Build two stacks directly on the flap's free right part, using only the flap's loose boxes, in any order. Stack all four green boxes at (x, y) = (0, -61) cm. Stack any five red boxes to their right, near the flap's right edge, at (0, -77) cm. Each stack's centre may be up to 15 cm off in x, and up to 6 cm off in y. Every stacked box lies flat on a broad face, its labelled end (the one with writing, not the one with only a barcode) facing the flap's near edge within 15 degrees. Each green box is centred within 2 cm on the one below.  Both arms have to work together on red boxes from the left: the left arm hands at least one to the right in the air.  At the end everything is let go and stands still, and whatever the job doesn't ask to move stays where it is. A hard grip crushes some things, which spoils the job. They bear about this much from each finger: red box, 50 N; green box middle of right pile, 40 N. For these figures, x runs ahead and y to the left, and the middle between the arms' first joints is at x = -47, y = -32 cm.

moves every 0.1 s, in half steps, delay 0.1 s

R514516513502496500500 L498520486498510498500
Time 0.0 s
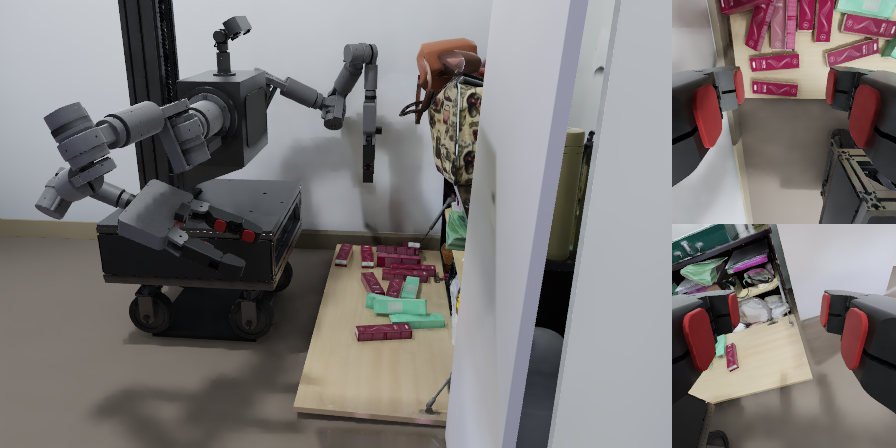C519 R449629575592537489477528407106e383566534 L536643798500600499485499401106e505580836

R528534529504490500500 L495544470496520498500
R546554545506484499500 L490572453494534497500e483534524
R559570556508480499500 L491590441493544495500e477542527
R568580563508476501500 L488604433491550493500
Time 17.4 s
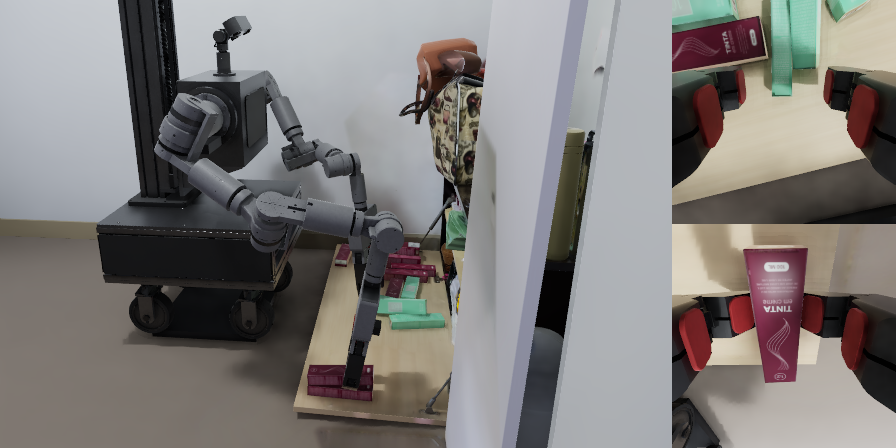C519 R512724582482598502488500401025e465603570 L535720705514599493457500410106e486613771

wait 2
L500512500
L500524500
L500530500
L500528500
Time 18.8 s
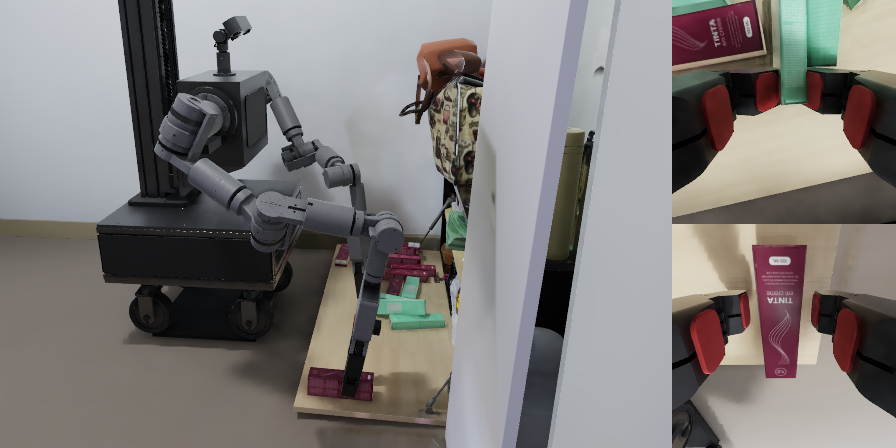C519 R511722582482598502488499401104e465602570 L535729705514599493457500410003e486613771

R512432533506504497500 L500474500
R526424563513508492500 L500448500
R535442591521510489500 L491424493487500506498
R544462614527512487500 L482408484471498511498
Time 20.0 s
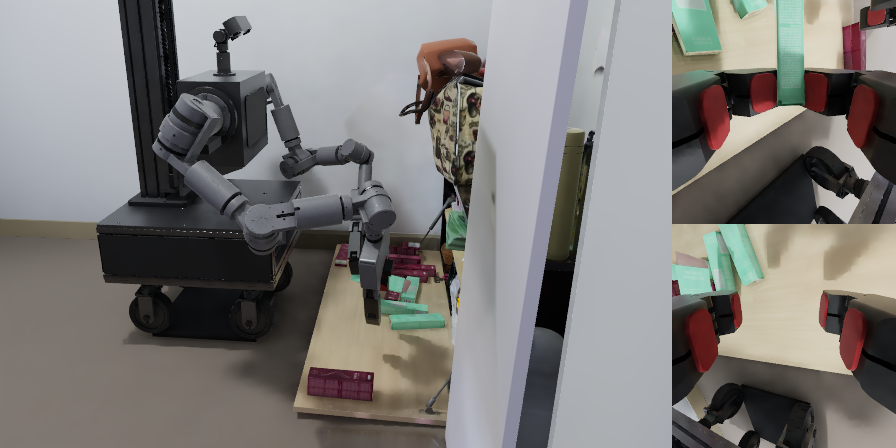C519 R536694644513587548473550418106e458612570 L522700691491569429468430436002e477630809

R543472610525512487500 L491492493491500505498
R538474598523510487500e484524514
R526480571515508492500e489514507
R516488548509506495500
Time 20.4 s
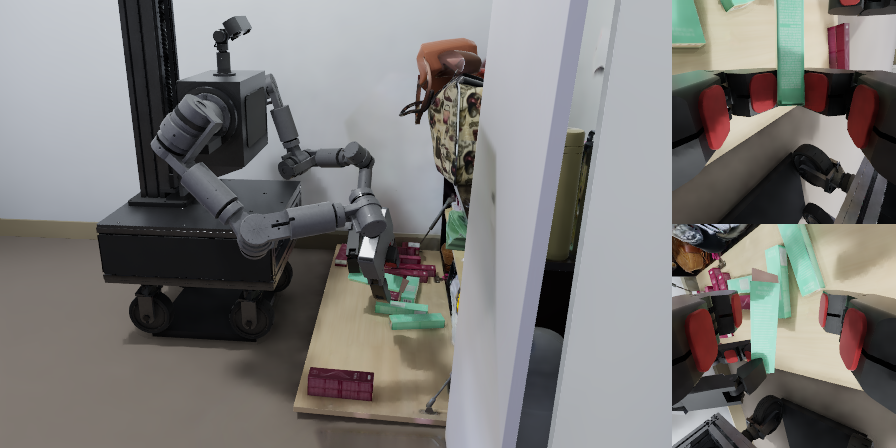C519 R544688666524576561472565430106e455617574 L521700691490567426470427438002e476631810

R507496521506502497500
R501500506
hold
hold
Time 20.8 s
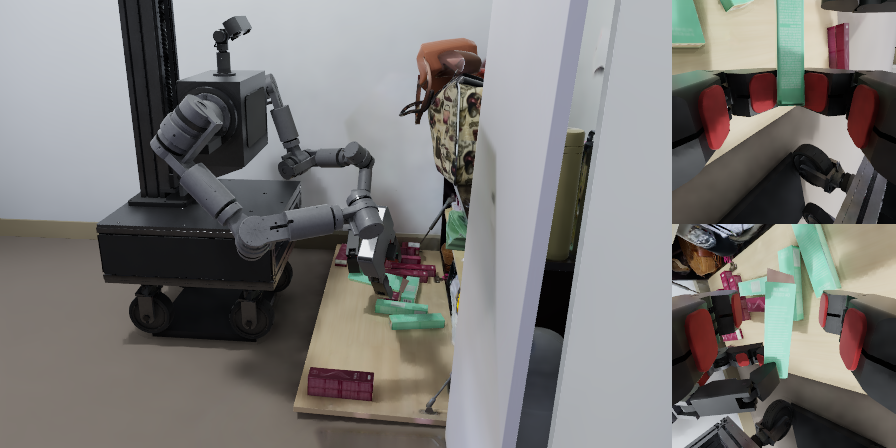C519 R545688668526575562472567431106e454619575 L521700691490567426470427438002e476631810

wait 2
R494512515502502502500
R488526532505506505500
R487536542507506505500
R489540548507506505500
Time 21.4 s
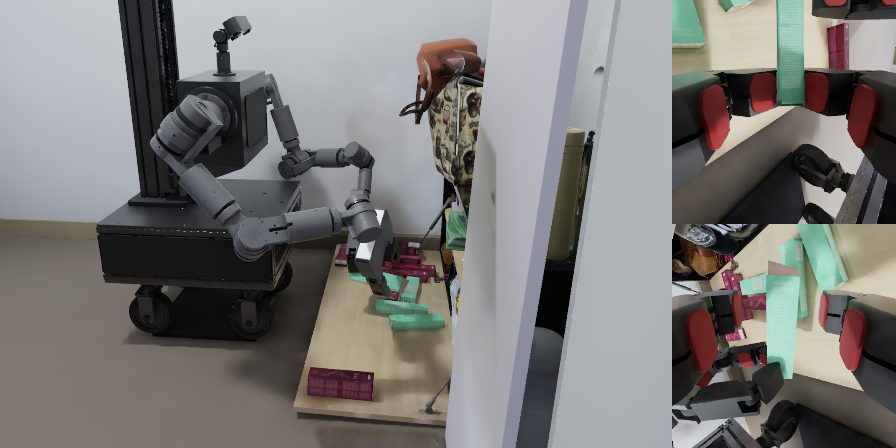C519 R543692673525573564468568434106e453621577 L521700691490567426470427438002e476631810

R496536539502504504500
R503526528
R504512514500500500460
R502502504500500500460
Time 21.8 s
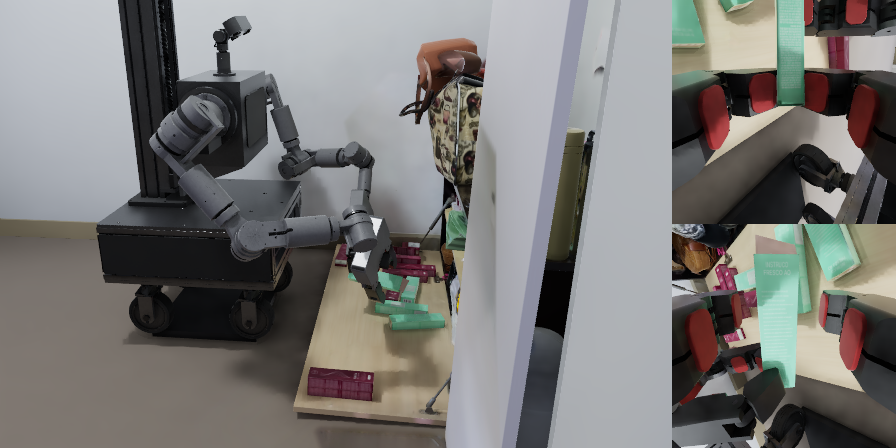C519 R542699680525573564466568435061e452623581 L521700691490567426470427438002e476631810

R500500500500500500460
R500500500500500500460
R500500500500498498466
R500500500500498498484
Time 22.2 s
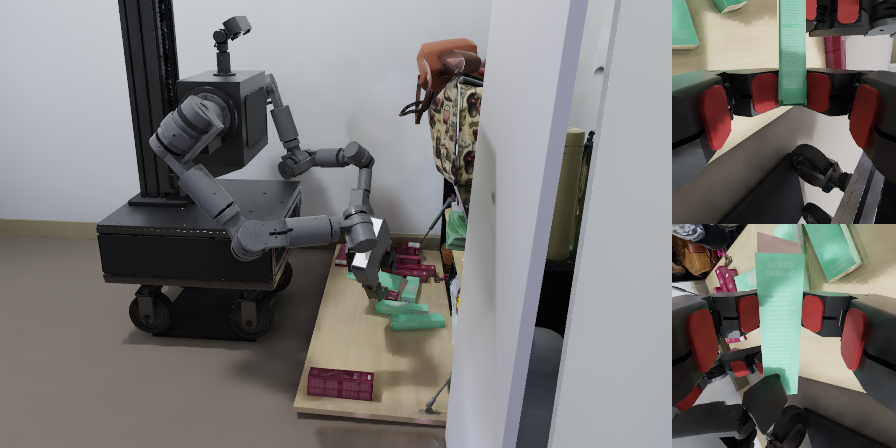C519 R543698679525573564465568436021e452623581 L521698689490566425469426440002e476631811

R500500500500500500491 L501494506500500500540
R500500500500500500491 L499488512500500500540
R502500500500500500491 L501486510500500500540
L501486506500500500540
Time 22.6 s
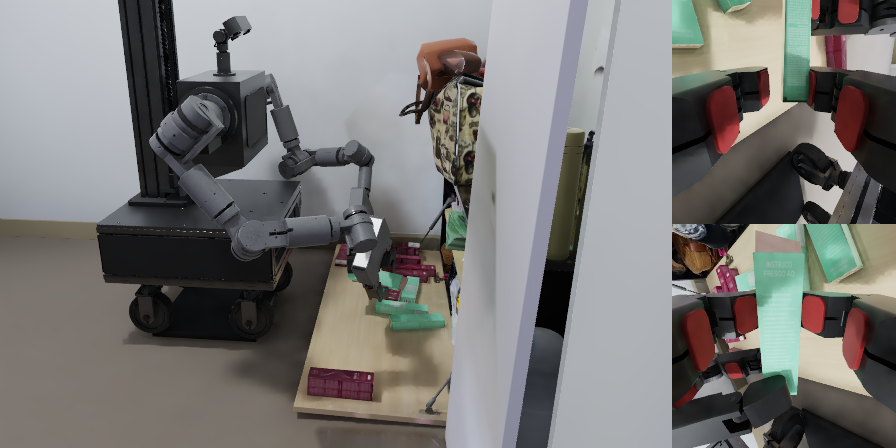C519 R543698680525573564466569435020e453623582 L521697691490566425470426440057e475631812

R521502488 L491480527500500500540
R544500479 L481472546500502498525
R518516446484494504491 L498490553507520487512
R482536414471486507491 L512512555514540478500
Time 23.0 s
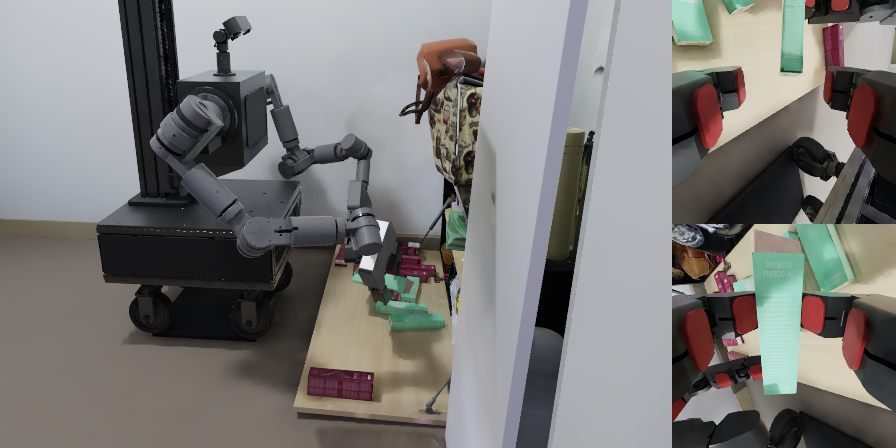C519 R547700674523576561467565432020e457620582 L518694699487568428464429440106e478629815

R458544402465484508491 L525522543517548474500
R446548398461484509491 L534528534519550472500
R442548396459484509492e522464483 L534534530517550472500
R442548396461482511492e521468489 L534530528517550472500
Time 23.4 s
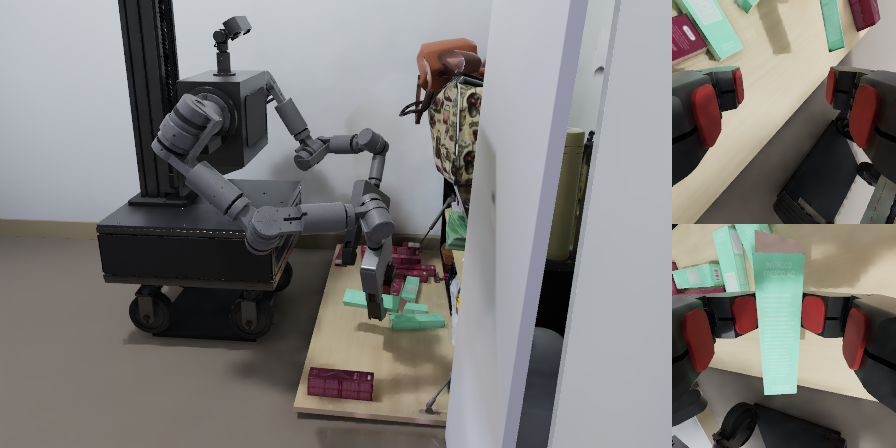C519 R536711653511591539473540413020e462613580 L526700708479580444431447450106e492616810

R440550396461482511492 L538532532519550472500
R442550398461484509492 L536532528517552472500
R447546406463486508492 L536536530517550472500
R450540413467486508492 L536534528519550472500
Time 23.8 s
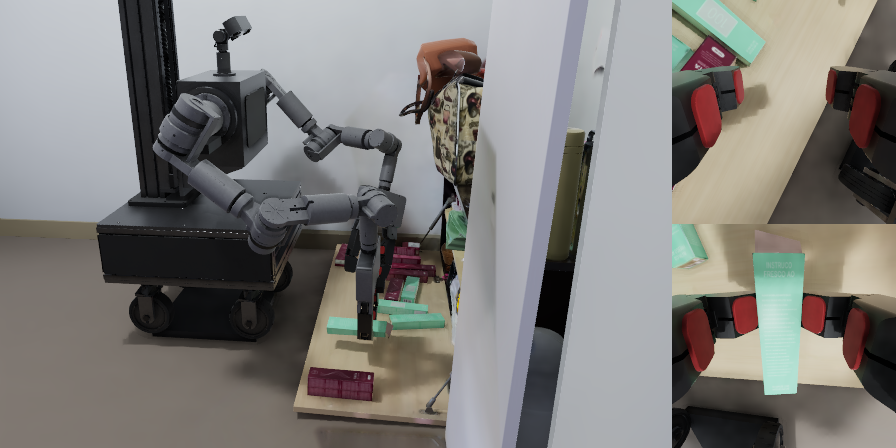C519 R525720633502599516481516403020e465609579 L531707714478590461410466472106e501605799

R465528438477490507492 L534532528519550472500
R477520460484494504492 L536532528517552472500
R490510481492496501492 L531532527515548474500
R498502496 L527530525515544476500
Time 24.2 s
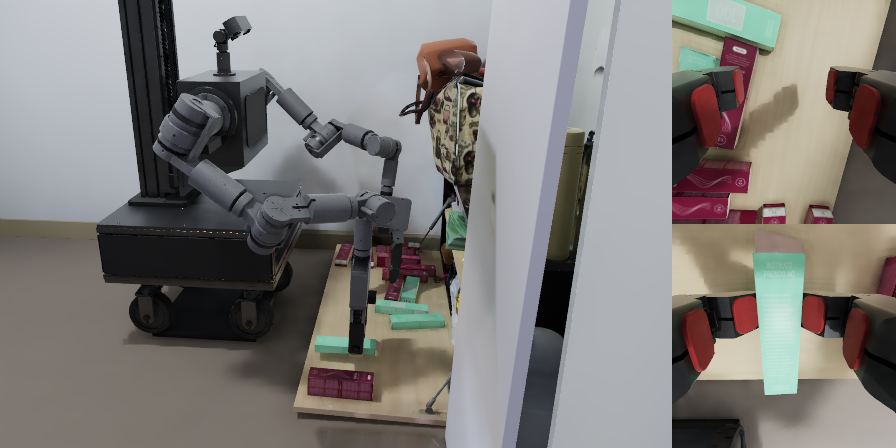C519 R518725622497600500487500401020e466609581 L538714721487597481401487504106e503599789

L520522518512532482500
L513514511507520489500
L504506504502510496500e489516495
Le491512495
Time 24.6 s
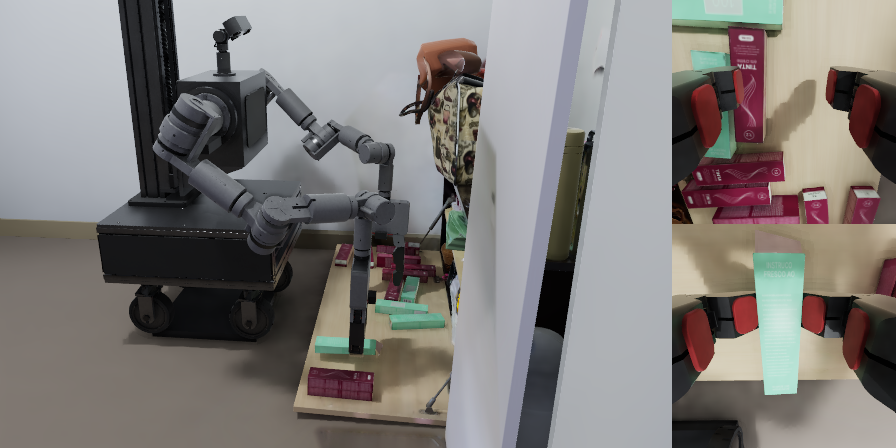C519 R518725622497600500488500401020e466609581 L543718724495599490403498523106e502600786

hold
hold
hold
R498514498500500502492 L502520502500506500500
R498526498500500504492 L503538506500510500500
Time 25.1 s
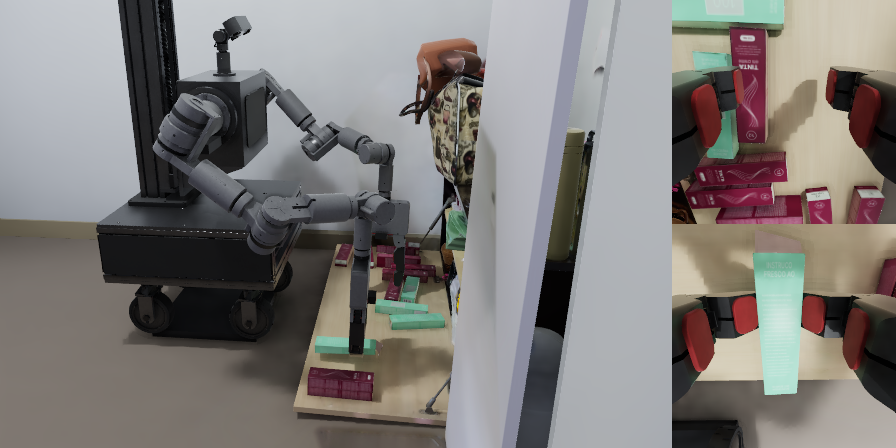C519 R518726622497600500488499401020e467609582 L543720724495599490403498526106e501601785

R498526500 L502532502500508500500
R498522502 L500524500
R500510502500500500540 L496512498e490518501
R500502500500500500540 L488508501e487528514
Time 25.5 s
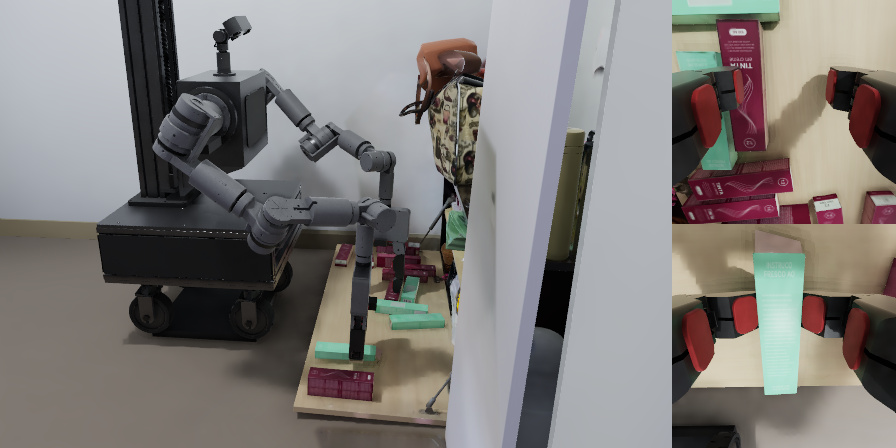C519 R518730622496600500488499401020e467610584 L543725725495599491404497528106e499602783

R500500500500500500540 L477506507
R500500500500500500540 L471502507
R500478500500500500540 L468502506
R500458500500500500525 L469502508
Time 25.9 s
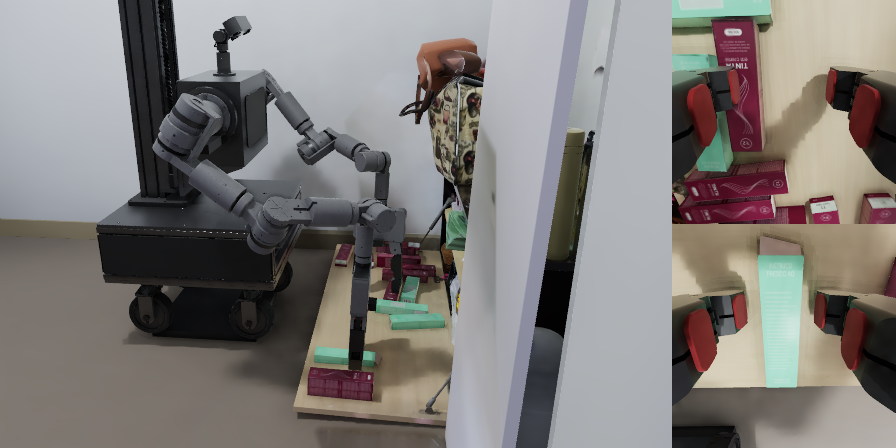C519 R517729622495600499488499401078e467609583 L539725725496599490404499529106e497608787

R500438500500500500532 L469500508
R500424500500500500508 L469500508
R500440498 L469502508e476536517
R500460498 L469502508e473536513
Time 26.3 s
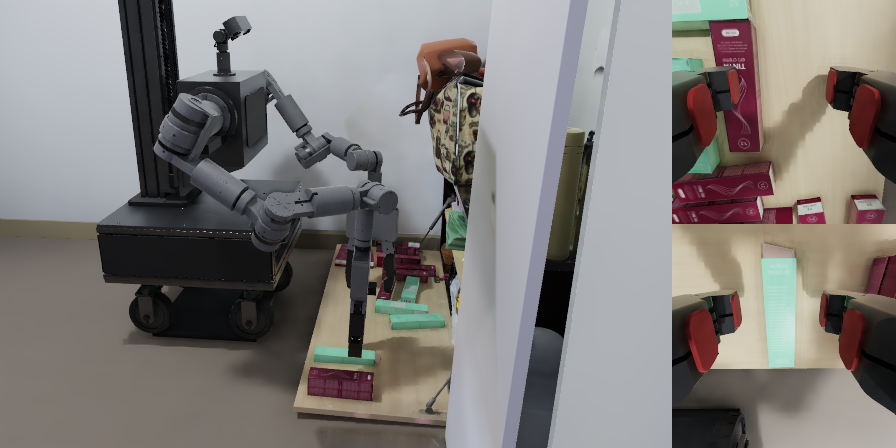C519 R518715622496600500488499401106e468606581 L533725726496599490404499529106e494613792

R500480500e498506502 L471502507
R500496500e495512507 L468500506
L489478511496498500500
L512456515494498501500
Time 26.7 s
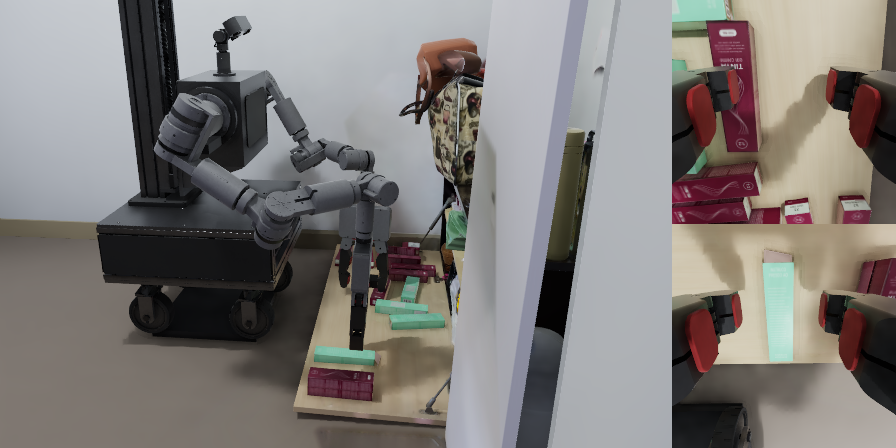C519 R518713622496600500488499401106e469606581 L526724728495599489404498529106e492617797

L551458540486500504500
L581466557477500507500
L570476546480498504500
L550484532486498504500
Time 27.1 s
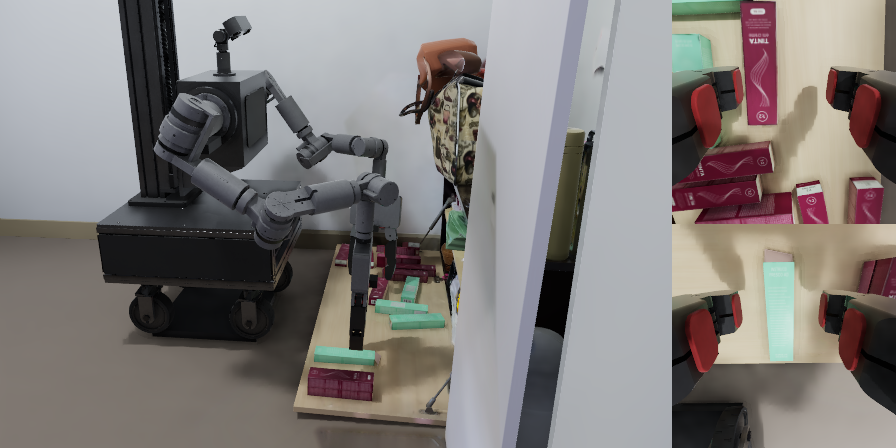C519 R518713622496600500488499401106e468606581 L540717739492597478404499528106e495614806

L520492512492500503500
Re496510504 L509496505
Re496510504
hold
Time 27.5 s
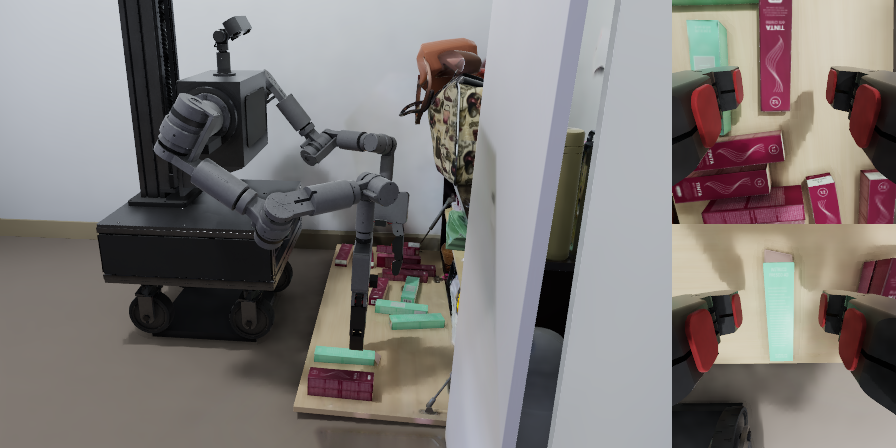C519 R519713622496600500488500401106e468607581 L543716740491596474404499528106e497612809

hold
hold
hold
R500492514502512500500 L501520494
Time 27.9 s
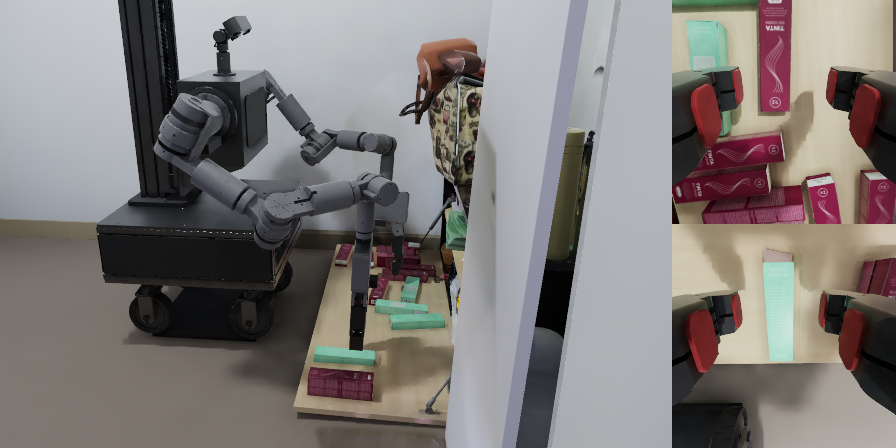C519 R518713622496600500488499401106e468607582 L543716740491596474404499528106e497612809

R499486528502524502500 L504542485500502500500
R497478547500538502500 L505556489
R497470563500550502500 L504562496
R498466571502554502500 L504546498
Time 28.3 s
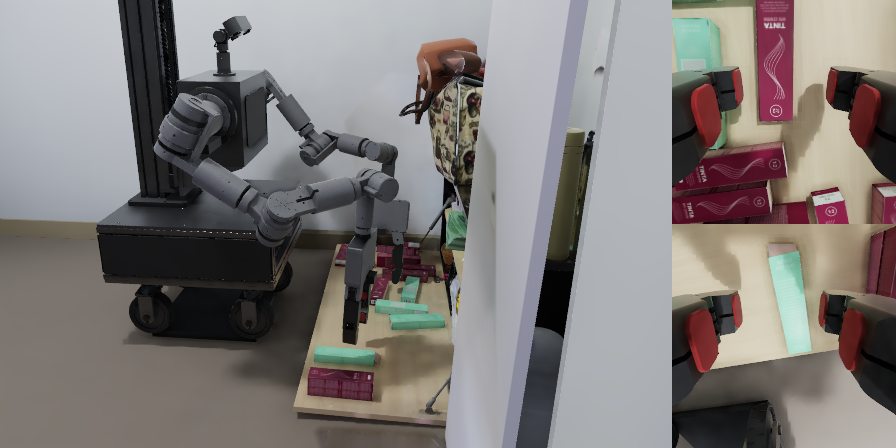C519 R517709631494600502461499408106e470607586 L543726738490596474404498529106e496613806

R498466573502558500500 L498532500
R498466573500558500500 L500514500500500498460
R496466573500558502500 L500504500500500498460
R496466573502558502500 L500502500500500500460
